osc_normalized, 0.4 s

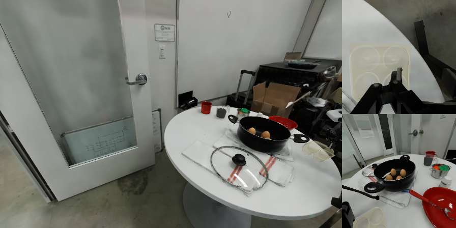R 269 -201 78, -8 -12 -99, -97 25 5, 56. Camera 338 711 516, 72 -52 -46, -58 -81 1

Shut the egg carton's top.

[0.003, 0.007, 0.267, 0.016, -0.010, 0.033, -0.33]
